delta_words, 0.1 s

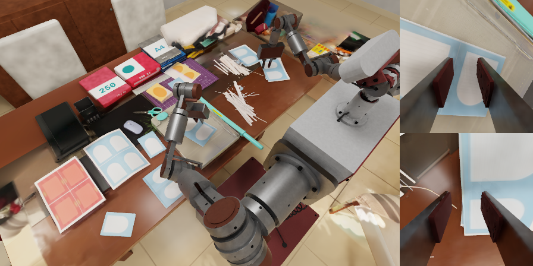R 449 989 1169, 2 100 -1, 99 -2 14, 33. L 3 947 687, 30 94 17, 92 -24 -30, 26. Camera 1043, 0 84 54, 100 -1 0

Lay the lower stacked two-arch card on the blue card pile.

R right 0 open 1 L right 21 down 24 away 31 cw 10 tipleft 9 open 1
